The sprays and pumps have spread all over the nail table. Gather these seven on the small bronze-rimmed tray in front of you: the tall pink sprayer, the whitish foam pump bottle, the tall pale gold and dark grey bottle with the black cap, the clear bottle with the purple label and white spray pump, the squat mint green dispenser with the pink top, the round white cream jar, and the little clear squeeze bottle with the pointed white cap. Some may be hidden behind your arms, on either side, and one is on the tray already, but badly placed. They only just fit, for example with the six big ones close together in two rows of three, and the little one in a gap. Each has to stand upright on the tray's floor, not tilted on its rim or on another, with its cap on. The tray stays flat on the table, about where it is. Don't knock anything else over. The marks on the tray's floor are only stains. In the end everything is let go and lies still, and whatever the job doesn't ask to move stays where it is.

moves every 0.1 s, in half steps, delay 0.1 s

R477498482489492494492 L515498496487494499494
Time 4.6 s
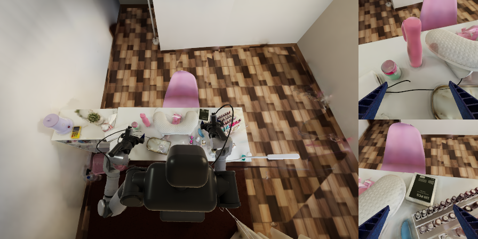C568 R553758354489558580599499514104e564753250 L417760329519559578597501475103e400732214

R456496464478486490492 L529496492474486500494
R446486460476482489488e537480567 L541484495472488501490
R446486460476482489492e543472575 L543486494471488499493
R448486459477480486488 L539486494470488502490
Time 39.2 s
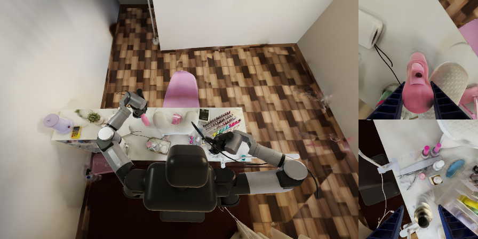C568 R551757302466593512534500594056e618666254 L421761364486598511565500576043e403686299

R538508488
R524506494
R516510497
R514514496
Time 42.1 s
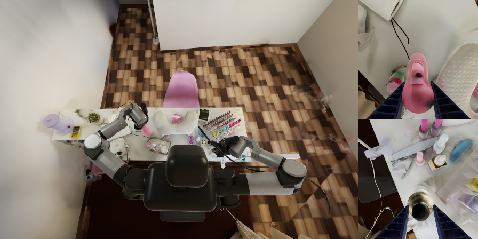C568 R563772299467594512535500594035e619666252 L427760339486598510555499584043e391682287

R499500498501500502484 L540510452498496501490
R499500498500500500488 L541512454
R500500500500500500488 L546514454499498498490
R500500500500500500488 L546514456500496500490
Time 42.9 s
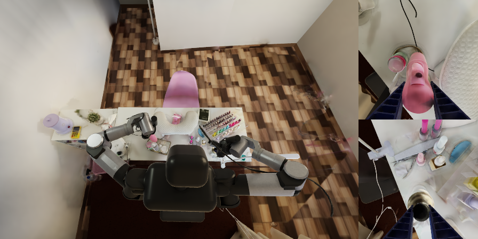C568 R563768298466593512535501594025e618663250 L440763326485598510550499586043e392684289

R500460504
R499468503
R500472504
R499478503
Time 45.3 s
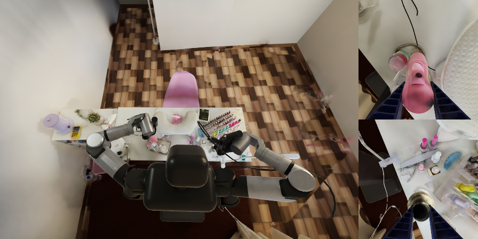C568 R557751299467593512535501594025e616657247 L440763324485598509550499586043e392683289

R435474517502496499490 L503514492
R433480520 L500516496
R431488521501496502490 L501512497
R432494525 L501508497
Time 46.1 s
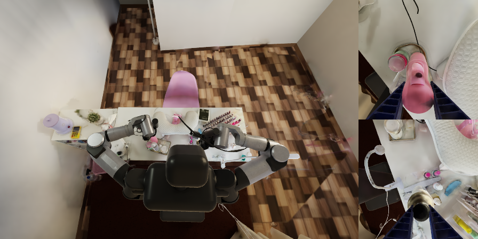C568 R529745307466593512532500595025e611680279 L441766323485598510550499586044e392684289

R434502524500498500490e441540571 L501502497500500500510
R432504525
R438512522 L499472498
R442516516498498501490 L499442498
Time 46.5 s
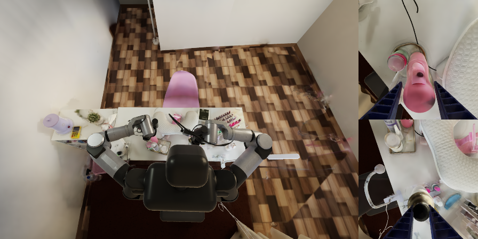C568 R516746312466593512531499595025e599687293 L441765323485598509550500586055e392683289

R463512510 L501448506
R466518512 L501450506
R458526514 L496436502
R464522507 L497444508
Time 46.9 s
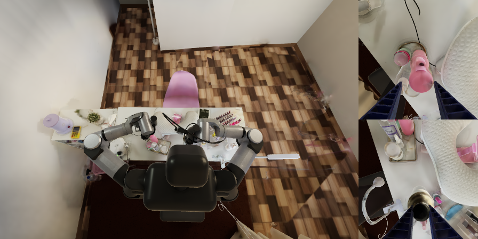C568 R506750315465593511530500596025e590691299 L441754323485599508550500586055e392679288

R460528508500498500490 L477462512
R449538513 L455466513
R446542510 L442474516
R446542512e445540515 L440484517
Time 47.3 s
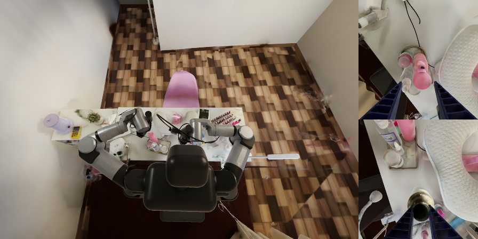C568 R497756317465593511528500596025e581695304 L434746325485598510551499586055e389674284

R442538512500498500490e440538513 L436492514
R440536508 L437492516
R439530509 L439492515
R436524508 L439490515
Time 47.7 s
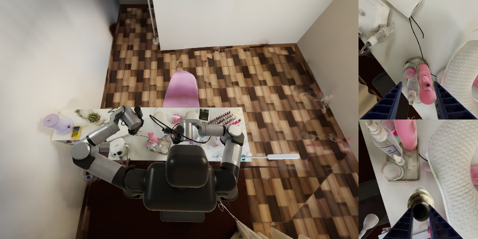C568 R485763319465593510527500596025e569702306 L421744328485598510551499586055e385672277

R433518507 L436490514
R431512506 L435492515
R460506504 L463496510
R465506504 L490500502
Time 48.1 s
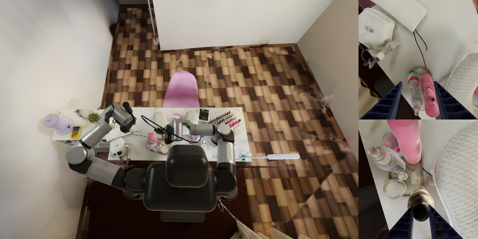C568 R472766320465593510527500596025e556703308 L409742331485598510551499586055e383670272

R459508505
R455506502
R477504503
R482504503
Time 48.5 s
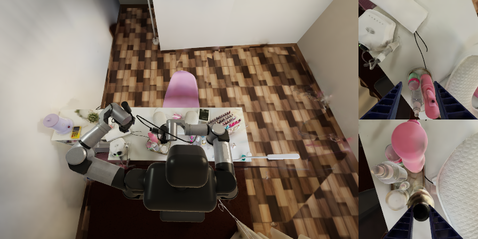C568 R464767320465593510527500596025e549703308 L408742331485598510550499586055e382670271

R477504503
R477504501
R484504503
R486504504
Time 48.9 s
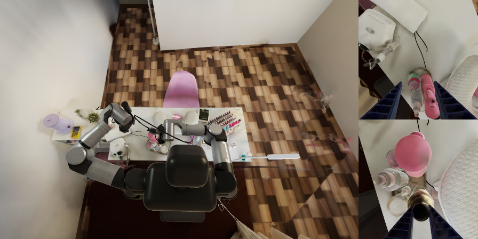C568 R460768320465593510527500596025e545703308 L408742331485598510550499586055e382670271

R488502503
R487502501500498500490
R487502501
R489502500e490484502
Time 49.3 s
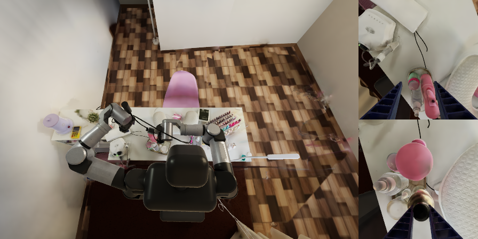C568 R458768321465593510527500596025e543703307 L409742331485598510550499586055e382670271

R492502501e493482503
R497502503
hold
hold
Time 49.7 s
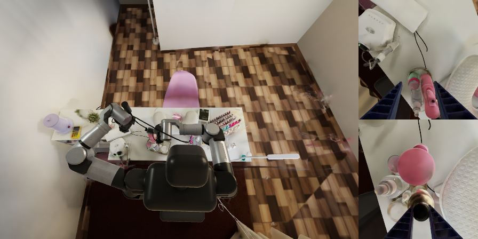C568 R457768321465593510526500597025e542701308 L409742331485598510550499586055e382670271

hold
R495504498
R491506495
R491506495
R492506497
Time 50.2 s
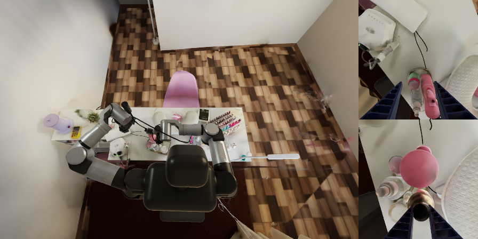C568 R455769320465593510526500596025e541701308 L409742331485598510550499586055e382670271

R496510500
R498514501e501490502
R500512500e502488504
R503506503
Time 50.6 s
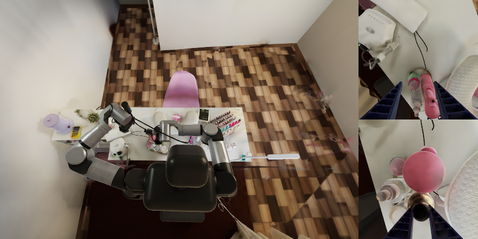C568 R454771319465593509526500597025e540701307 L409742331485598510550499586055e382670271

R502502504
R501502502
R501502502502500499514
R503502501502500499514
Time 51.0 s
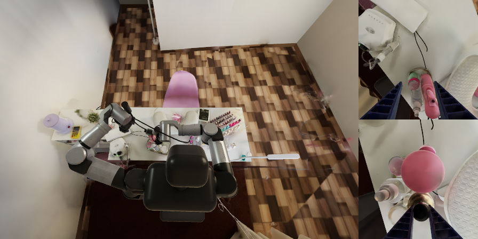C568 R454771320465593510526500596027e540700308 L409742331485598510550499586055e382670271

R502502499500500500510
hold
hold
hold
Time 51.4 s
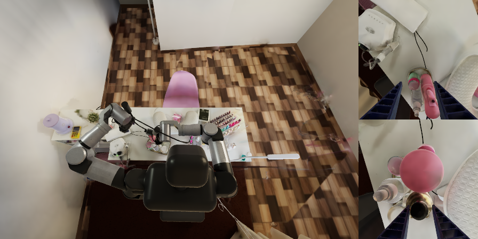C568 R455772320465593510527499596038e540699308 L409742331485598510550499586055e382670271

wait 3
R500466500
R500432500
R513424501503504501500
R530436498502508499500
R548460495500512500500
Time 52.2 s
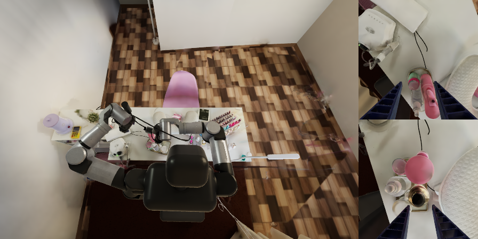C568 R457760319465593511529499596038e543695309 L409742331485598510550499586055e382670271

R559478494500514500500
R569490492499514498505
R566490491497516499505
R566492491497516499505
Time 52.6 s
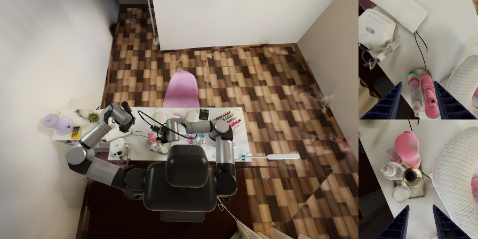C568 R470755318467593514539500592041e553692310 L409742331485598510550499586055e382670271

R566490491500516500500
R566490491500516500500
R566490491499514498500
R566492491499514498500
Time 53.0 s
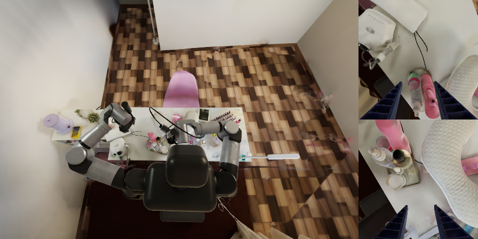C568 R484754317470594518550500586044e566691309 L409742331485598510550499586055e382670271

R567492493500516500500
R569492492500516500506
R567492493499516498506
R567492493497516499505e553502477
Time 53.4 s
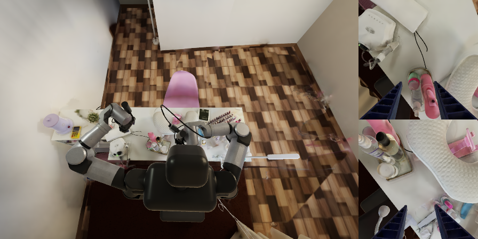C568 R498752316472594521560500580048e578690306 L409742331485598510550499586055e382670271

R567494493497516499500e556504474
R567496493500516500500
R567496493500516500500
R566498491499516498500
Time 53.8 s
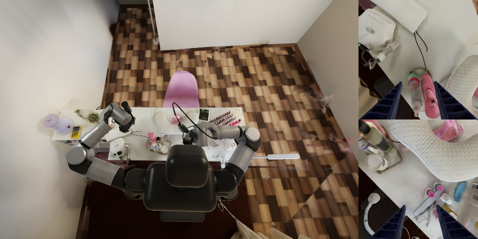C568 R512751314476594523569501572051e590689300 L409742331485598510550499586055e382670271

R567498493499518498500
R567500493498516501506
R565500494498516501506
R567502493499518498505
